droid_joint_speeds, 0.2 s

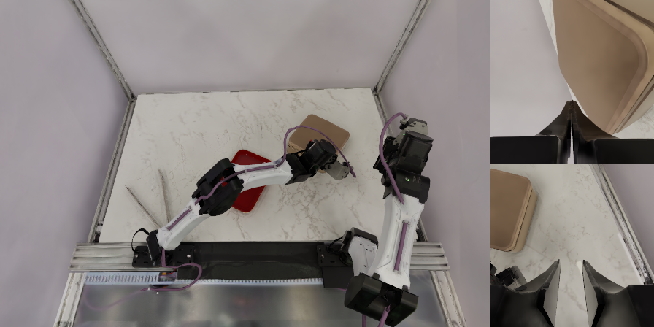R joints -24 46 53 -43 0 0, 230 -398 232, 75 -31 -58, -38 -92 0, 25. L joints -64 140 113 -4 -25 77, 374 -232 119, 72 -51 -48, -38 29 -88, 0. Camera -190 -5 945, 50 4 -86, 0 -100 -4

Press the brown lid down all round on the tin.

[0.00, 0.00, 0.00, 0.00, 0.00, 0.00, 0.70, 0.01, 0.04, -0.15, 0.22, 0.00, 0.00, 1.00]
